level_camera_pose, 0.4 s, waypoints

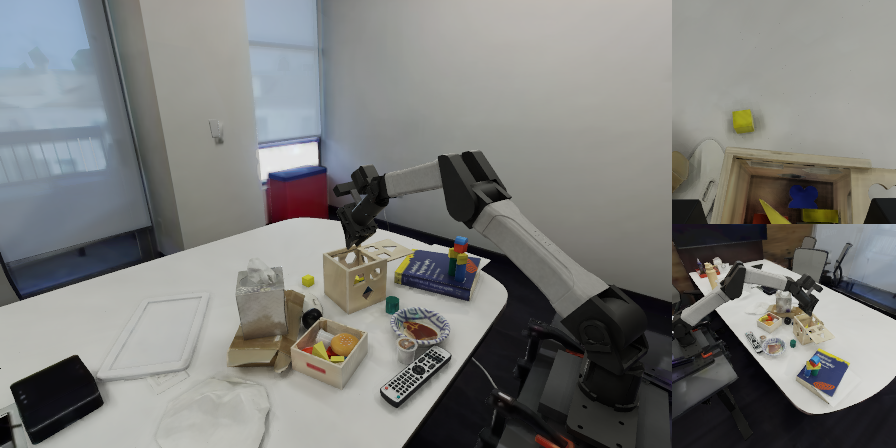R 42 422 932, -43 71 56, 79 0 61, 31. Camera 602, -1 36 93, 100 2 0
R511606483457571556579500561031

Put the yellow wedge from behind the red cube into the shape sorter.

R519592473459573554579500561031
